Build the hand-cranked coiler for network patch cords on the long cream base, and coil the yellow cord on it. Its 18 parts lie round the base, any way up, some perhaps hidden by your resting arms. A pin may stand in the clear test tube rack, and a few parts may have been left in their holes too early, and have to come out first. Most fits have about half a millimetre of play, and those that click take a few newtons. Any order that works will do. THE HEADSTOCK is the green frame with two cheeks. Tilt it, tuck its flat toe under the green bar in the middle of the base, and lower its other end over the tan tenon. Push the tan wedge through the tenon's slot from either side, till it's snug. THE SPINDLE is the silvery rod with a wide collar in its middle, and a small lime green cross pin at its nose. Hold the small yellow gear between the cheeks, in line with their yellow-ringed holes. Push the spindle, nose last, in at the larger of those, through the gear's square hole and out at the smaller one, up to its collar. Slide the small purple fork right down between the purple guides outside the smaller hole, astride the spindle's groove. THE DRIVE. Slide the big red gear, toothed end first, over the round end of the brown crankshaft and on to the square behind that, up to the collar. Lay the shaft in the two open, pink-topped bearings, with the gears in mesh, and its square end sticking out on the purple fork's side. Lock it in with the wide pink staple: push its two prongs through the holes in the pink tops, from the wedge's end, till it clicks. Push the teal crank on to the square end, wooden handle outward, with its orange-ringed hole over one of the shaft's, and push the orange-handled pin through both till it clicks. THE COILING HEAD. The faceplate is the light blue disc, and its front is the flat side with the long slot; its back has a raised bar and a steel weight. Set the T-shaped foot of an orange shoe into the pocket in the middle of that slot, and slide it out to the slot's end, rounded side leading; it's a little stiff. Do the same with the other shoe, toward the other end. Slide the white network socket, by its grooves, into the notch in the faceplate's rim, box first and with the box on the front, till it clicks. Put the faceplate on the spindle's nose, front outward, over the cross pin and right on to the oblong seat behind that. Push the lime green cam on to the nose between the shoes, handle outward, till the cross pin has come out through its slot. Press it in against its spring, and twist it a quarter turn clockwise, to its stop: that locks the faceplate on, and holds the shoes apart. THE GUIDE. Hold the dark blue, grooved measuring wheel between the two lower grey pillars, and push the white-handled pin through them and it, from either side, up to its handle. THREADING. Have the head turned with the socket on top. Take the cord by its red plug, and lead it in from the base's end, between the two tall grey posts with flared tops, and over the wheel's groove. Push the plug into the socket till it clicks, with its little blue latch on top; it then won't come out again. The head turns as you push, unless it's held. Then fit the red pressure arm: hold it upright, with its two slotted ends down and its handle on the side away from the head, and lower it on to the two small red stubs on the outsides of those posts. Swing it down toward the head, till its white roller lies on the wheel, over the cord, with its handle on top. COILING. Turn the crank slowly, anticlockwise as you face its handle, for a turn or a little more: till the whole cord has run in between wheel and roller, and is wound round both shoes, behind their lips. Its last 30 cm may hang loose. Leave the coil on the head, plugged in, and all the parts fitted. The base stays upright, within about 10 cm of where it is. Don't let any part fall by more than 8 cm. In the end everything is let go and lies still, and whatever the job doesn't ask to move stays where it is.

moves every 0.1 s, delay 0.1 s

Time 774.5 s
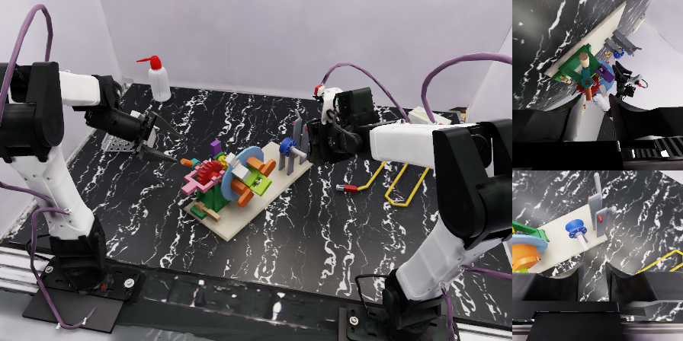C544 R534650424469561573593502538044 L453646421583555512539429558052

R512510500481521513500 L507510489494505500500
R511510498481522512500 L502501493
R511511496480522512500 L500498495
R511511496480523512500 L500498496
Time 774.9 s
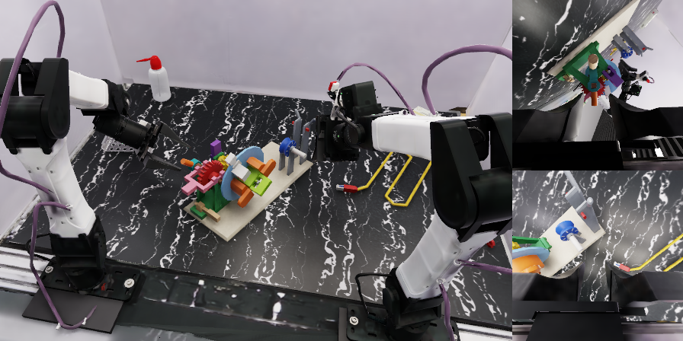C544 R537651424475569568597520516044 L455650419583556504542432560052

R512510497480524512500 L500498496
R512510496481524512500 L500498496
R512509496481524511500 L500498497
R512509495481524511500 L500498498
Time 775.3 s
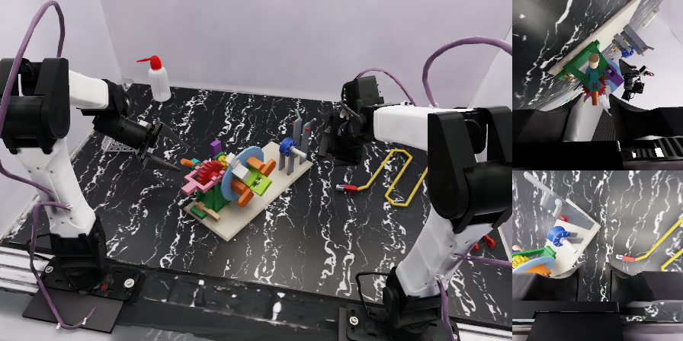C544 R540652423480576562594532492044 L455650418583556503543433560052

R512508495481525511500 L500498498
R512507495482526510500
R513507495482526509500
R513507495482526509500
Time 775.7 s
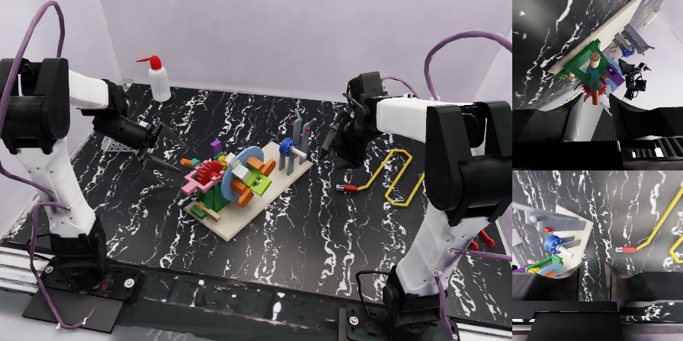C544 R542653423484582556586539467044 L455650418583556503543433560052

R514507495483527508500
R514508494483527508500
R514509494483527508500
R514509494483527508500
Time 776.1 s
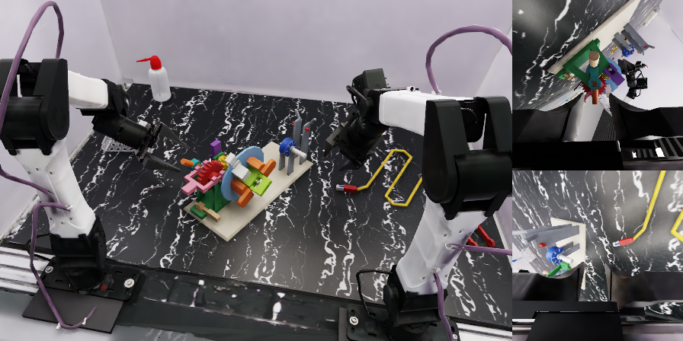C544 R545653423489587549571541443044 L455650418583556503543433560052

R514510494482527508500
R514511494482527507500
R514512494482527507500
R515514493483528507500
